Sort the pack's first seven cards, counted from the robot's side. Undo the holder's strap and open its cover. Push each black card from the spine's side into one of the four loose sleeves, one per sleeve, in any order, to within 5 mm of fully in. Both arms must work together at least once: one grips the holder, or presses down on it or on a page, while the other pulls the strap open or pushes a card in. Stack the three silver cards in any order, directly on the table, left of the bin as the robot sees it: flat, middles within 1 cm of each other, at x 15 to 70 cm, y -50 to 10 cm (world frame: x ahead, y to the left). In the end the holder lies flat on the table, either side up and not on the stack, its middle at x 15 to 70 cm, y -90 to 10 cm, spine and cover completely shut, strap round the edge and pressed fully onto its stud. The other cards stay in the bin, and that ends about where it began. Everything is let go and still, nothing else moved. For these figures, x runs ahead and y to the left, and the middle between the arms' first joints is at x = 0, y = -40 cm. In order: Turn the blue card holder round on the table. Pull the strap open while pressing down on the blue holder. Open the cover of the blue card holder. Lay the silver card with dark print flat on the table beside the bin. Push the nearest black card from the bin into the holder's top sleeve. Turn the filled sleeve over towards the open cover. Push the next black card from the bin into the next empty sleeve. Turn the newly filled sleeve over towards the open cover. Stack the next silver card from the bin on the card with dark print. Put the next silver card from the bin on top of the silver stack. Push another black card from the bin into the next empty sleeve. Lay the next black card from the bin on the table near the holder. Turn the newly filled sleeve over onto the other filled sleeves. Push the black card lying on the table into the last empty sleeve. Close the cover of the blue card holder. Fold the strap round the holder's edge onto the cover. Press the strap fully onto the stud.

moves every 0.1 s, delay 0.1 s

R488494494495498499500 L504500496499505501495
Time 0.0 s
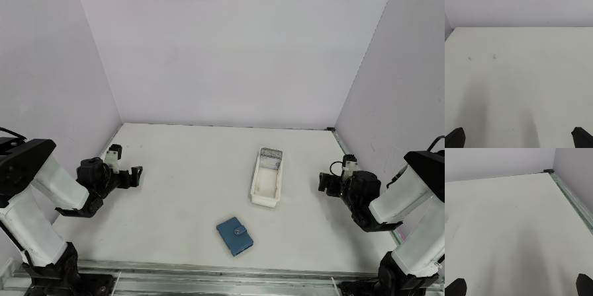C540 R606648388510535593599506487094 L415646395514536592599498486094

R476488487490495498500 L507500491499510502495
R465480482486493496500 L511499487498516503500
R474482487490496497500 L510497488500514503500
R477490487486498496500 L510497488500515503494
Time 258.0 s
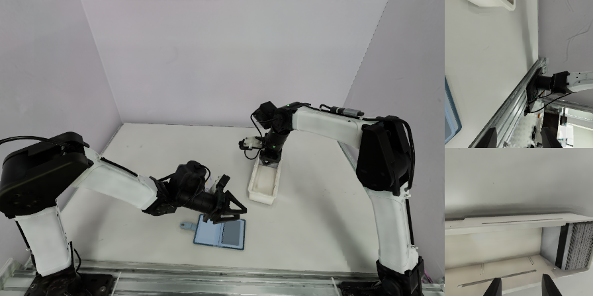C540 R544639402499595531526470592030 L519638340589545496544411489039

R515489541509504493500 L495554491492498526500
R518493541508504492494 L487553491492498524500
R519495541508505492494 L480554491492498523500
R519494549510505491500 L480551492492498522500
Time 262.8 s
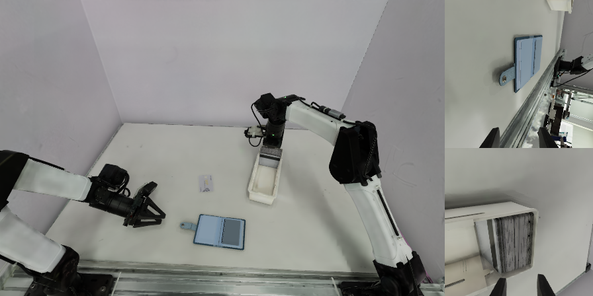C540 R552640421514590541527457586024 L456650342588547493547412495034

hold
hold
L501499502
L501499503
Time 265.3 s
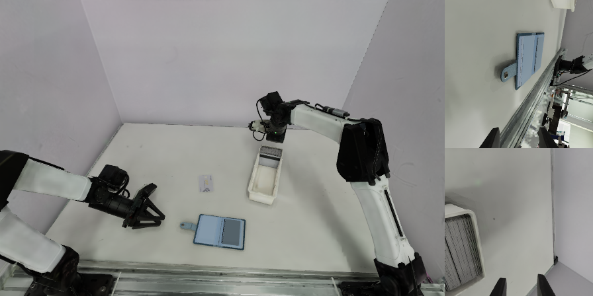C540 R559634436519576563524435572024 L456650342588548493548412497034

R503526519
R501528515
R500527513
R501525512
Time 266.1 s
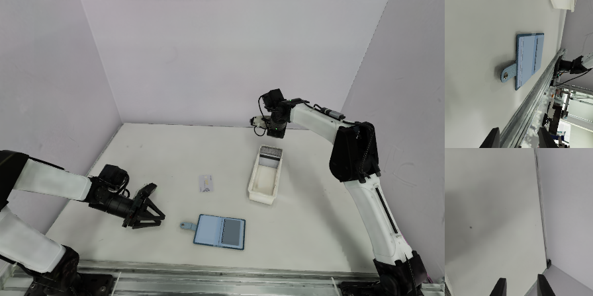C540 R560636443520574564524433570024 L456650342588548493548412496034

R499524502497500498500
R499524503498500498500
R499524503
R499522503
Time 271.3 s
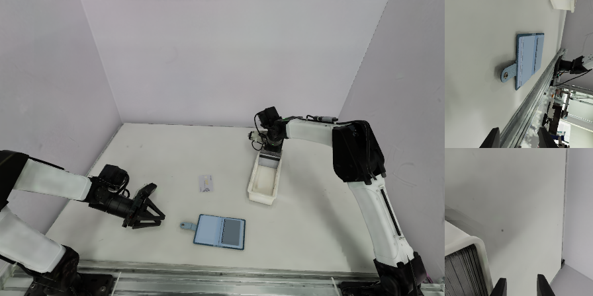C540 R559649436523573564524432569024 L456650342588548493548412496034

R498506497497499500500
R498505497497499500500
R498505497
R498504498
R499504499
R499504499
R500504500
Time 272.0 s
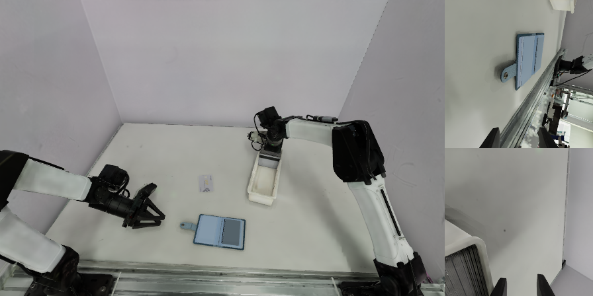C540 R559649436522574563524433570024 L456650342588548493548412496034

R500504500
R500504501
R501503501
R502500504
R503497507
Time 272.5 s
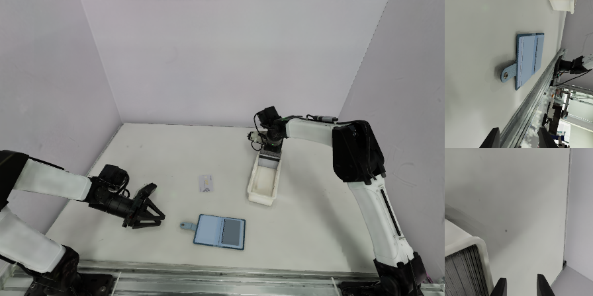C540 R558649435521575562523434572024 L456650342588548493548412496034

R504486509
R506475511
R506464508503501499500
R507454506505502498500
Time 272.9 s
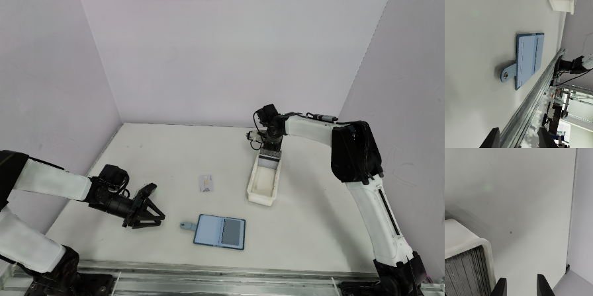C540 R557647434518579558523439576024 L456650342588548493548412496034

R505456494506503498500
R501456483508503498500
R498455476509503499500
R501452481511504499500
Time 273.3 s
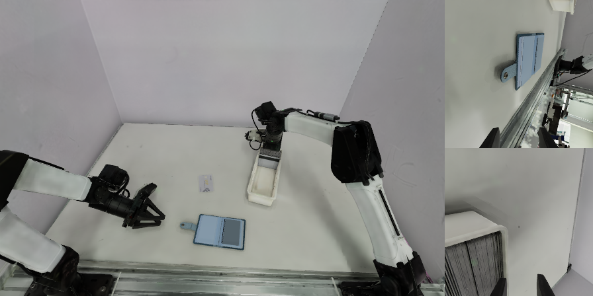C540 R553645425518582554519443580024 L456650342588548493548412496034

R503456490508505502500
R508467496503507503500
R512479496498507503500
R511478501500506502500
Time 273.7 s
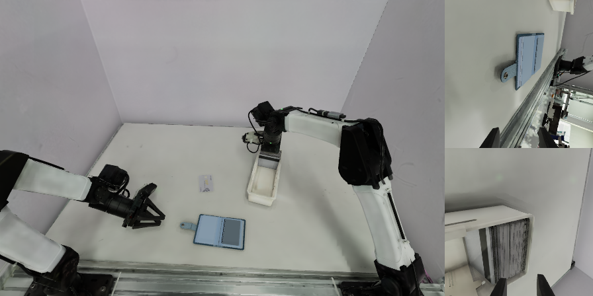C540 R551641419517586549522449583024 L456650342588548493548412496034

R508480505501505503500
R509486506501505502500
R508489506500505502500
R508492507500505502500
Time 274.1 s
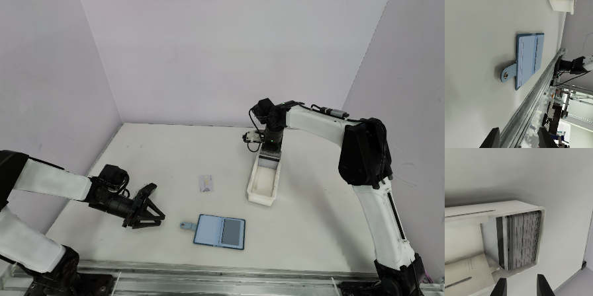C540 R550640416514589543524454586024 L456650342588548493548412496034

R508494508500504501500
R508494507500504501500
R509493510502504501500
R510490513504504500500
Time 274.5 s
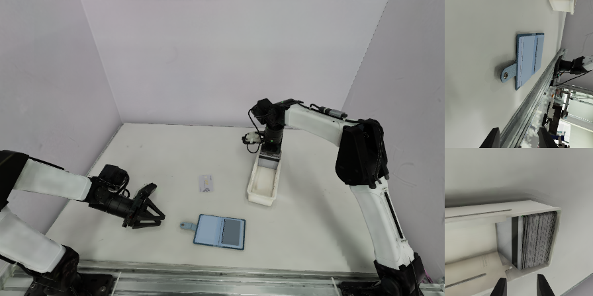C540 R549642412512593535525462589024 L456650342588548493548412496034

R510489516506504500500
R511488519508504499500
R511488520508504499500
R511488520509504499500
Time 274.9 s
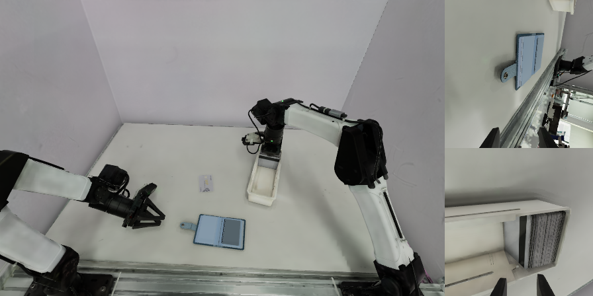C540 R549641412512593535526464589024 L456650342588548493548412496034

R509489519508503499500
R509491516507503499500
R508493513506502499500
R504495508504501499500
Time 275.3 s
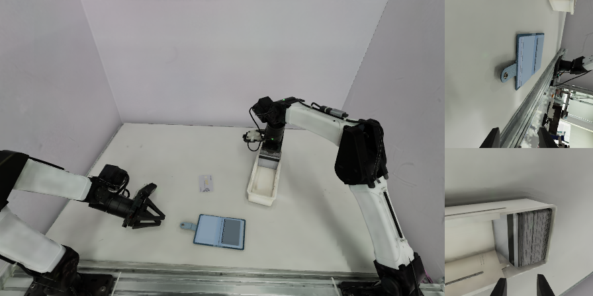C540 R552640416514591539528458586024 L456650342588548493548412496034

R500497503
R498499499
R498499498
R498500498
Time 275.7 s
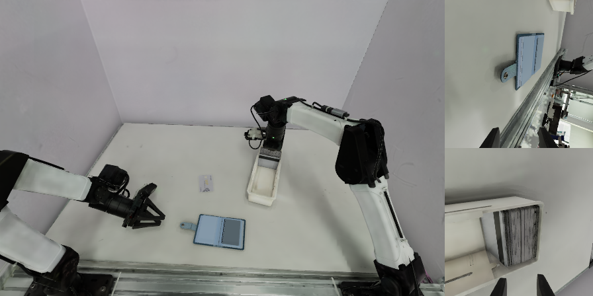C540 R552639417515590541528457586024 L456650342588548493548412496034

R498500498
R498500498
R499500498
hold
R499510502
R499519505
R499526506
R499531505
R500532502497499499500
R501531500497499499500
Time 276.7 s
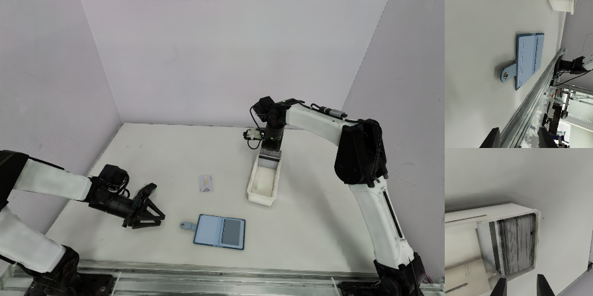C540 R551642419513589543528455585024 L456650342588548493548412496034

R502527499497499499500
R502522498497500499500
R502521498
R503522498
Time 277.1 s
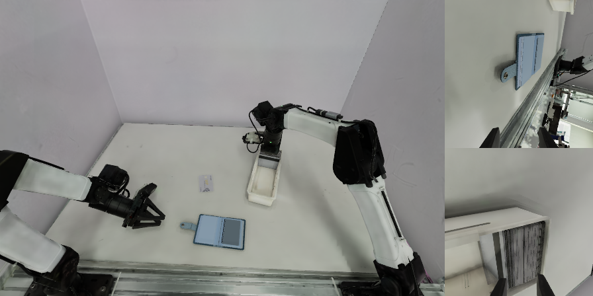C540 R551645420513589543528455585024 L456650342588548493548412496034

R503523497497500499500
R504523497496500499500
R504522499496500499500
R504520500497500499500
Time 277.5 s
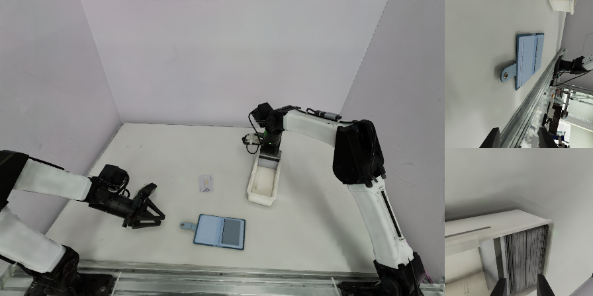C540 R550647420513589543528455585024 L456650342588548493548412496034

R505519501497500499500
R505516500497500500500
R505514499497500500500
R505514498497500499500
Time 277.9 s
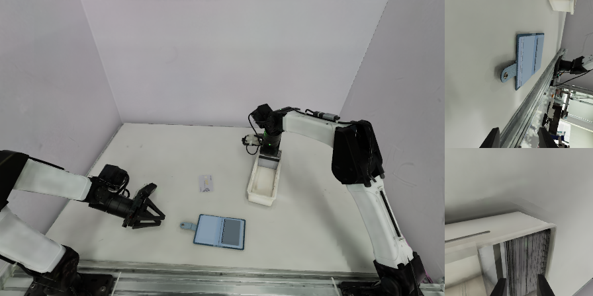C540 R551648421513589543527455585024 L456650342588548493548412496034

R504515497496500499500
R503515497496500499500
R503514497496500500500
R503511497
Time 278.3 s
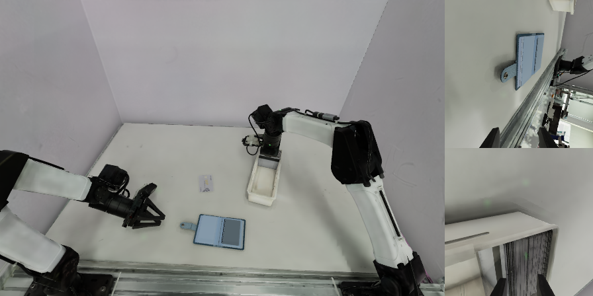C540 R551651421514590542527456586024 L456650342588548493548412496034

R502505497
hold
R499498500
R499497500
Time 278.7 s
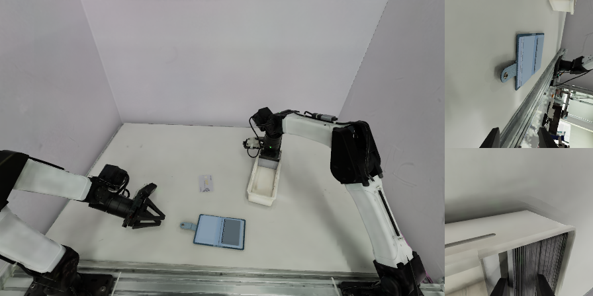C540 R552653420514591540527458586024 L456650342588548493548412496034

R499497500
R499497500
R499497500
R499497501
R499497500
R499498500
R499498500
R499498500
R500498501
R500498500
R500498500
R500498500
R500498500
R500498500
R500498501501500500495
R500498501501500500495
R500497500501500500492
R500496499500500500495
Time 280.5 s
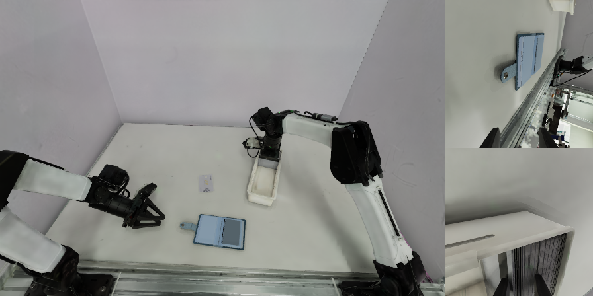C540 R552652420513591540527458586018 L456650342588548493548412496034

R500495499500500500491
R501495499500500499494
R501495499500500499493
R501494500
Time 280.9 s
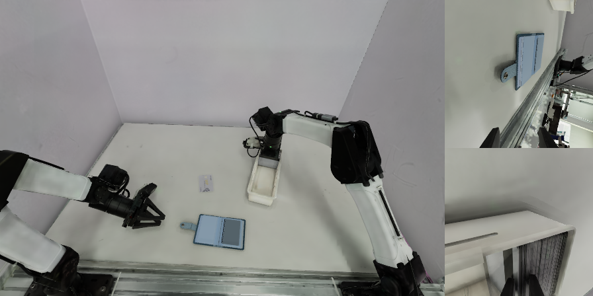C540 R552652420513591540527458587009 L456650342588548493548412496034

R501494501501501499491
R501494501501501499494
R501495501
R501494501
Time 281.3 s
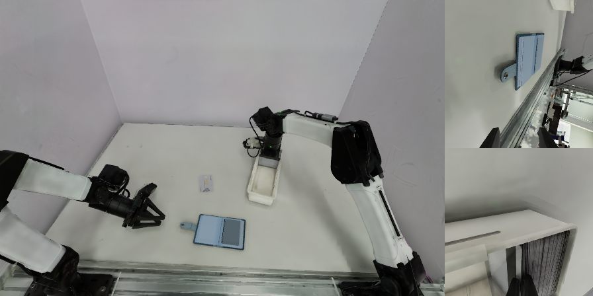C540 R552652420513591540527458587003 L456650342588548493548412496034

R501495501
R501495501
R501495501
R501495502
R501495501
R501497501
hold
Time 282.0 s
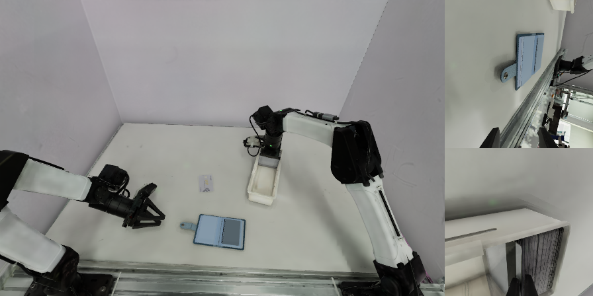C540 R552651420514590540527457586003 L456650342588548493548412496034

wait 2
R499499497493500502498
R498498494487500505498
R497498491485500505498
R497511484483499505498
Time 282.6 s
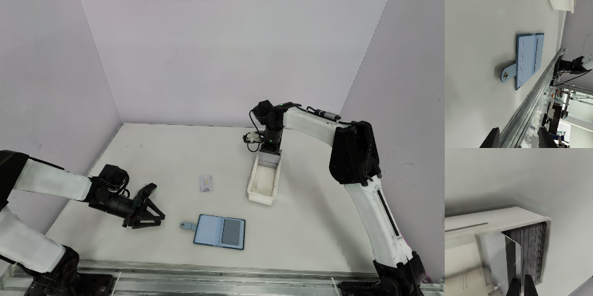C540 R551643422513591540528458586002 L456650342588548493548412496034

R498522482484499504498
R499524484487499503498
R499522490490500503498
R499522492492500502498
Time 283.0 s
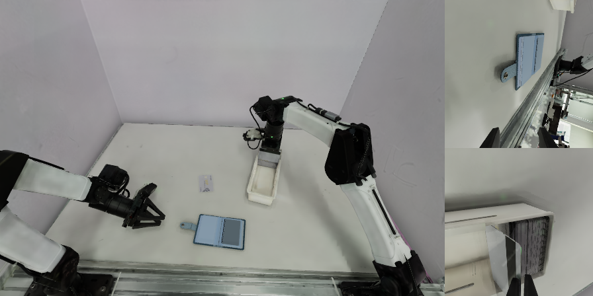C540 R551643419512593534528464589002 L456650342588548493548412496034

R499521492492500503498
R499521493492500503498
R499521493492500502498
R498518493493499501498
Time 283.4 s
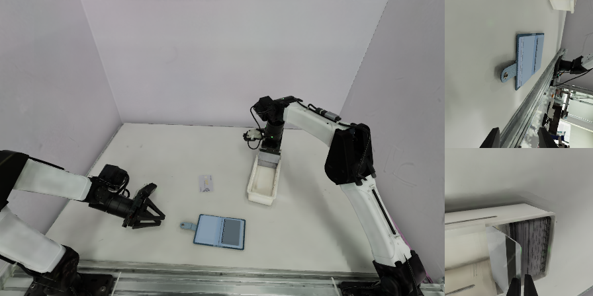C540 R551647419510595530530469590002 L456650342588548493548412496034

R498511494496499500498
R499501496
R500500497
R500500497
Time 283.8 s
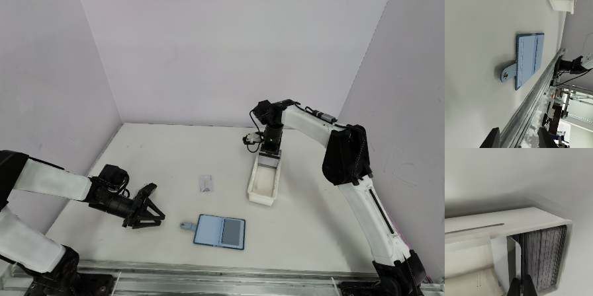C540 R551649418510595528530470591002 L456650342588548493548412496034

R500500497
R500500497
R500500497
R500500497
R500500497
R501500498
R501500498
R501500498
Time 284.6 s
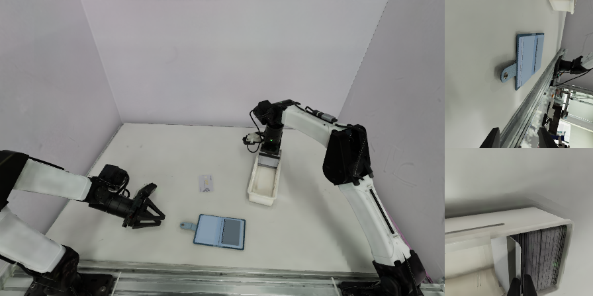C540 R551649418510595528530470591002 L456650342588548493548412496034

R500500498
R501500498
R501500498
R501500498
R500500498
R500495498
R501489498501500500499
R501477498504500499499
R501466498507500498499
R500451497512500496499
R498437499519500495499
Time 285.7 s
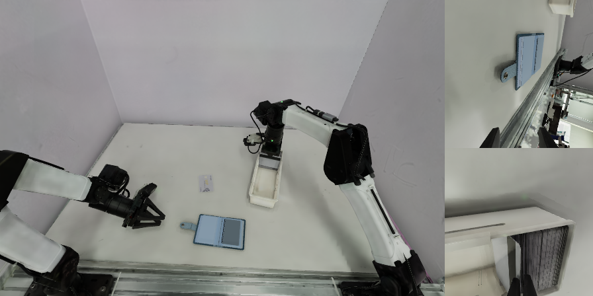C540 R552648413512597523528475593001 L456650342588548493548412496034

R495438505521500496499
R494440515522501499499
R494445525523502502499
R498454529522504502499
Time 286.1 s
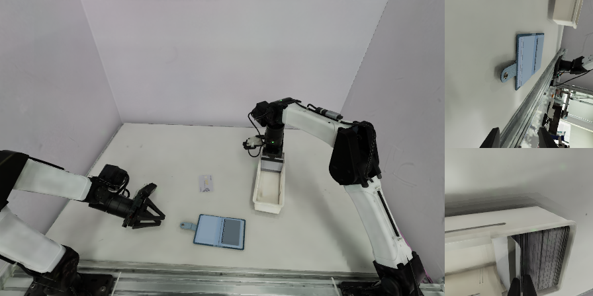C540 R551644408514596524524474593001 L456650342588548493548412496034

R499456529521504502499
R498456529521504502499
R497458528520504503499
R496463526518503503499
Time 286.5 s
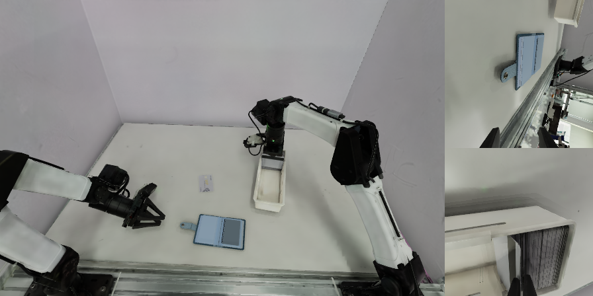C540 R552640410516594529525468591001 L456650342588548493548412496034

R495474521514502503499
R496497512505501501499
R497520503497500498499
R498529498494500497499
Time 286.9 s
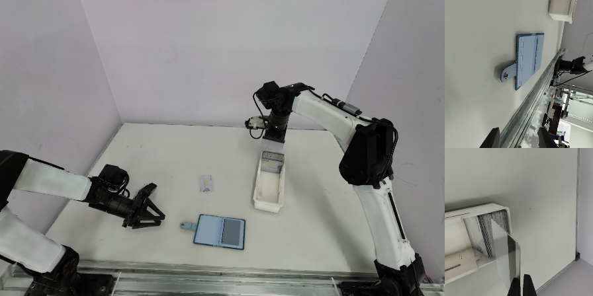C540 R551625416512588546529453583001 L456650342588548493548412496034

R498529497493499497499
R499524496494499498499
R499516496495499499499
R499507496497499500499
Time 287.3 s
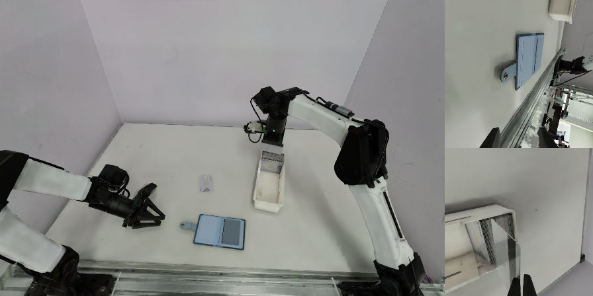C540 R551632417514590542528455585001 L456650342588548493548412496034

R499503496
R500503496
R500503496
R500503496
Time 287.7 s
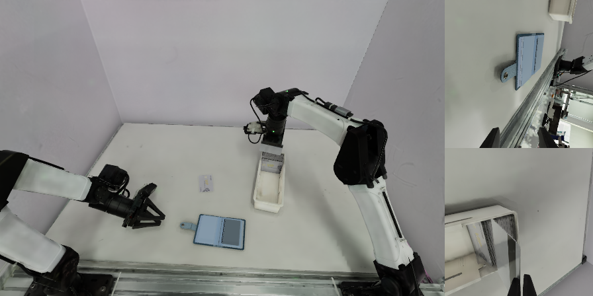C540 R551632416514590541528456586001 L456650342588548493548412496034

R500501497
hold
R500498499
R501498500
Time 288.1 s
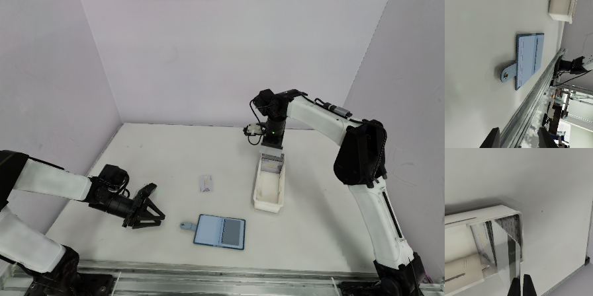C540 R550633416514591540528458586001 L456650342588548493548412496034

R501497500
R496497486496505504499
R491497473493510509499
R486497463489514513499
R483494459488517516499
R482487461488519518499
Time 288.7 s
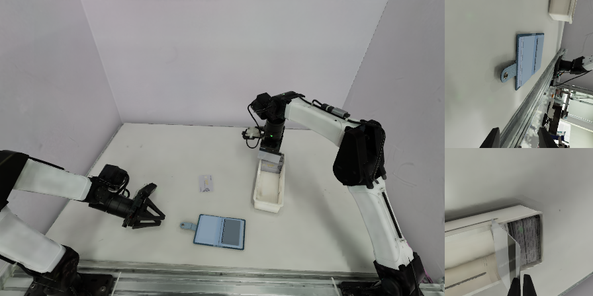C540 R546637406509596528539471587001 L456650342588548493548412496034

R483483464489520519499
R482483467488521519499
R480485469488521519499
R478487472487520519499
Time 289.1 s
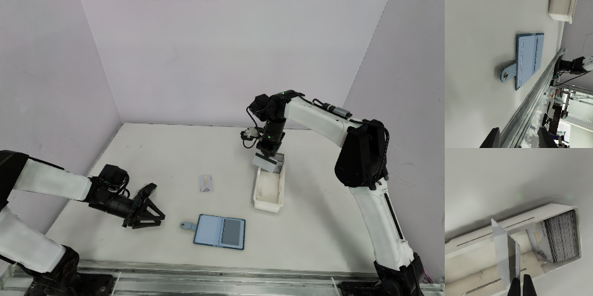C540 R542636398499599516558488581001 L456650342588548493548412496034

R475486474487520520499
R474485476487520520499
R473485478487520520499
R471487480487520520499
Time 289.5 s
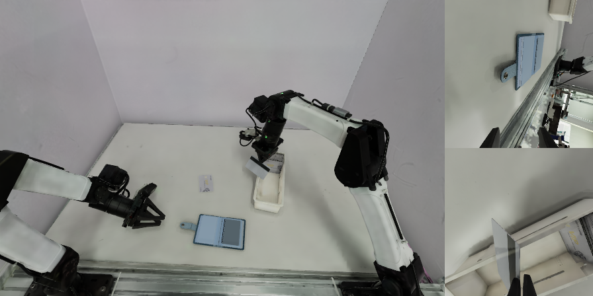C540 R536636393487599506570505571001 L456650342588548493548412496034

R469489483487520520500
R465499487487520520500
R462507491488520521500
R461517494489519521500
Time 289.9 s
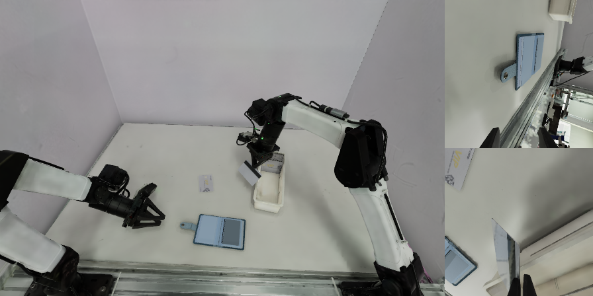C540 R529640387474596495580525555001 L456650342588548493548412496034

R460521498490518521500
R464511503494515519500
R459504508495515520500
R455502509494516520500
